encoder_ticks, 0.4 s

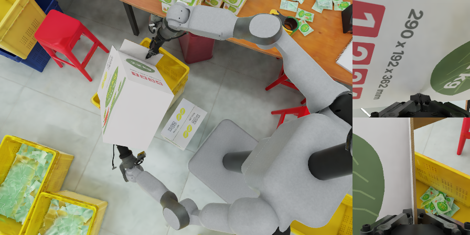R joints -155 -73 97 33 91 -39 -38, 750 -60 77, 28 52 -81, 62 -74 -27, 3. L joints 33 -62 8 -32 60 -32 -64, 668 305 58, 84 -41 36, 29 -22 -93, 0. Camera 305 228 1072, 12 -15 -98, -77 -64 0
286,1215,3150,2426,3083,1603,1619,3,2421,1345,2135,1688,2733,1685,1322,0

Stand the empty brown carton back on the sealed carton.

281,1194,3085,2382,3159,1608,1586,0,2395,1344,2183,1699,2692,1699,1313,0
